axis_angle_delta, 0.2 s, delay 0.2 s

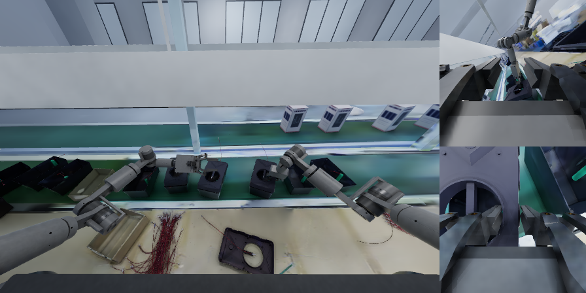R 701 -351 130, 42 -17 -89, -37 -93 0, 31. L 598 30 375, -9 -100 3, -75 5 -65, 39. Base. Camera 105 1 901, 77 1 -64, 0 -100 -1

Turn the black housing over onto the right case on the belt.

right position: 0.1 0.0 -0.3; rotation: 0.05 0.04 -1.00 0.4; gripper: 0.0
left position: 0.0 0.0 0.0; rotation: -0.18 -0.38 -0.91 0.1; gripper: 4.0
base: 0.0 0.0 0.0
